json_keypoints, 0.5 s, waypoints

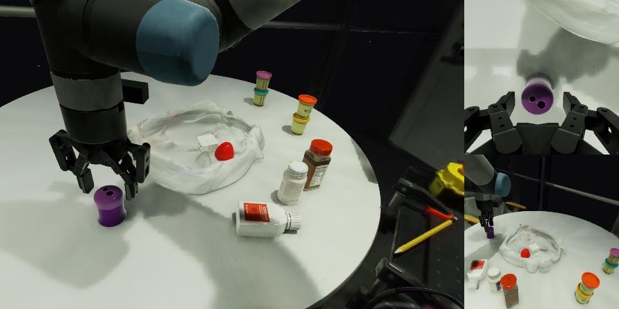R 622 287 68, 0 0 -100, -86 -50 0, 62. Camera 299 457 383, 42 -70 -57, -80 -58 12
{"arm": {"points": [621.4, 287.0, 187.6, 657.0, 307.3, 67.6, 586.3, 266.3, 67.5]}}

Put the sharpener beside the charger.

{"arm": {"points": [625.2, 242.1, 229.9, 660.3, 262.3, 109.9, 590.0, 221.5, 110.0]}}
